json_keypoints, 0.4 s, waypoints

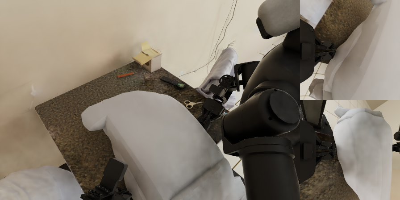R 196 94 41, -5 74 -67, 100 5 -1, 0. L 193 469 46, 22 -52 -82, -93 -38 -1, 0. Camera -51 574 746, 54 -46 -70, -65 -76 0
{"right": {"points": [201.8, 6.0, 122.0, 186.2, 93.9, 41.1, 206.2, 95.0, 40.9]}, "left": {"points": [166.2, 532.4, 145.1, 183.2, 465.6, 46.3, 201.8, 473.2, 46.4]}}

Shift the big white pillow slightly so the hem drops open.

{"right": {"points": [217.1, 9.6, 125.0, 200.9, 98.2, 45.1, 220.8, 99.5, 45.0]}, "left": {"points": [183.5, 528.8, 144.2, 199.8, 461.2, 45.9, 218.7, 468.8, 45.9]}}
